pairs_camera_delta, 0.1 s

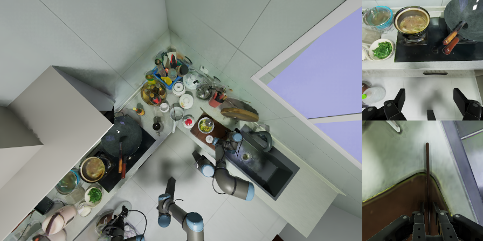R 511 161 1428, 8 5 100, 49 87 -9, 19. L -468 689 977, -36 -22 90, 67 -74 9, 87. Camera 1453, 0 -10 -100

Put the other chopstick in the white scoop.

R: position x=-1 y=+1 z=+2 rotation rx=+0.0 ry=-0.1 rz=-0.1 grip=-2 | L: grip=+1
